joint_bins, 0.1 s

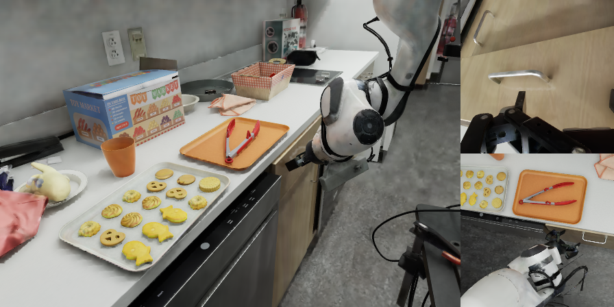R joints -36 35 1 -122 -150 149 148, 502 -381 120, 47 -63 -62, 66 72 -23, 88. Camera 373 460 577, 36 -81 -46, -92 -38 -5

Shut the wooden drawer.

125 129 132 130 130 128 123 255
